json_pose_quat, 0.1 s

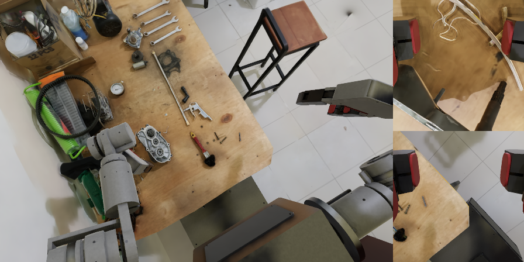R 286 -453 300, 28 -1 -96, -68 -70 -19, 106. L 473 239 23, 0 1 -100, 94 34 1, 106. Camera 292 40 1056, 15 -9 -98, -49 -87 1
{"right": {"position": [0.286, -0.453, 0.300], "rotation": [0.049, -0.913, 0.381, -0.134], "gripper": 0.106}, "left": {"position": [0.473, 0.239, 0.023], "rotation": [0.001, -0.575, -0.818, -0.004], "gripper": 0.106}}

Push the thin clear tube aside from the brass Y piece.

{"left": {"position": [0.473, 0.236, 0.022], "rotation": [0.001, -0.580, -0.814, -0.004]}}
